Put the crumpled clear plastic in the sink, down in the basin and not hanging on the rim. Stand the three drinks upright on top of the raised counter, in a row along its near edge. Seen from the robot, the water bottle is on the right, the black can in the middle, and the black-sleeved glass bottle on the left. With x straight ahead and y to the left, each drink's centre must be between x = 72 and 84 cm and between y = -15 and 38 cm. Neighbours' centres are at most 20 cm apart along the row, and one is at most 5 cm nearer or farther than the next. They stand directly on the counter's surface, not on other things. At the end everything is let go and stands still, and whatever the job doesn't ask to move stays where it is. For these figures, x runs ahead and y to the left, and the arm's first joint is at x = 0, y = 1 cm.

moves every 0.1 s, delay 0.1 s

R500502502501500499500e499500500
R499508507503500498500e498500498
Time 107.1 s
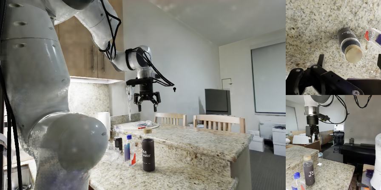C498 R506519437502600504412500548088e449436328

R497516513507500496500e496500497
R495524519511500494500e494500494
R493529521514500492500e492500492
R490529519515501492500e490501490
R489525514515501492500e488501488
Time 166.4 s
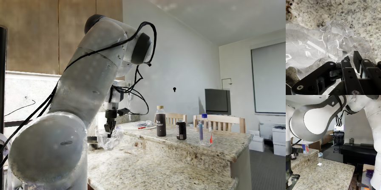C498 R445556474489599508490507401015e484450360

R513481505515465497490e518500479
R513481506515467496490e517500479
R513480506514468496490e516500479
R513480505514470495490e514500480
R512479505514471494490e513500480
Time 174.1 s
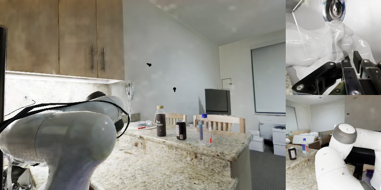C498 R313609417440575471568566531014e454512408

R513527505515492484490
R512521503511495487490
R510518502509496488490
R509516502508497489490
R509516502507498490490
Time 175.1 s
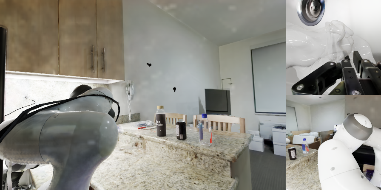C498 R317618419455588482572547550014e443504407

R505508502504500494536
R504507501503500495536
R504507500502501495527
R503507499502501495519
R503507499502501495510
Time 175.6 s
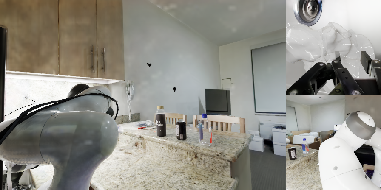C498 R317619419457589484573545551048e441502406

R502505499502500496500
R501502500
hold
R502501501
R503501500
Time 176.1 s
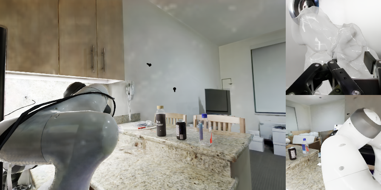C498 R317619419460590486575541552050e439500405

R502502499
R501501498
R501501498
R500501498
R500501498
R500500498
R500500498
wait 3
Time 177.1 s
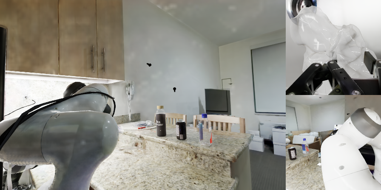C498 R318620420460591486575541552050e439500405

hold
R499500498
hold
hold
hold
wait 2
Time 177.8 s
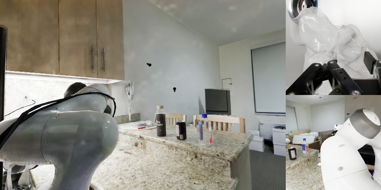C498 R318620419460590485575542551050e440501406

hold
R499495499497501502500
R497490498493502504500
R494484497488504507500
R493480495484506509500
R492477494482508511500
R492476493482508512500
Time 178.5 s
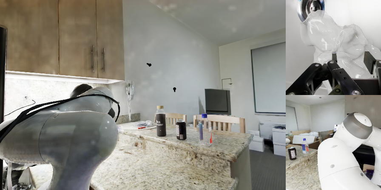C498 R316614419452585477574553542050e446505407

R495475492482509513500
R497474491482509513500
R503472492482510514500
R508469493483512514500
R518465495484513515538
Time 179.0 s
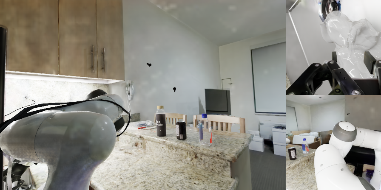C498 R316604418438571468569570521050e460512407

R527461496485514515538
R537461497488514513537
R544463497491513511528
R532474496494509507519
R518485494496506504511
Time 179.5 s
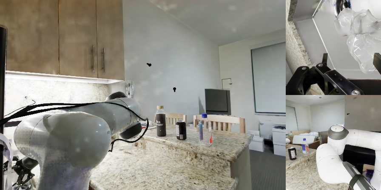C498 R329590419423557471559581502086e479515404

R504494494497503502500
R496499495
R494501497
R494502499
R496503500
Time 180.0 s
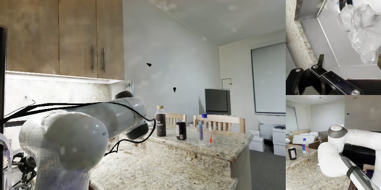C498 R331588417421555471557582499088e485515402

R498504501
R501505502
R503505503
R503504503
R502503503
